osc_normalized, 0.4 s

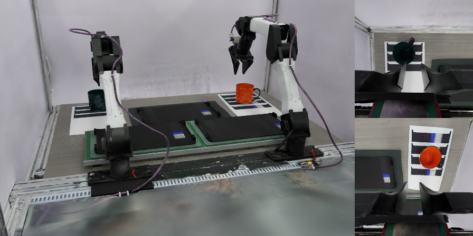R 496 -298 188, 52 1 -86, 0 -100 -1, 37. L 595 321 149, 73 0 -68, 1 -100 0, 43. Camera -914 343 565, 90 -22 -38, -24 -97 0

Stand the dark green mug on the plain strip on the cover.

[0.000, 0.000, 0.000, 0.000, 0.000, 0.000, 0.15, 0.004, 0.001, -0.010, 0.002, 0.007, -0.006, 0.04]
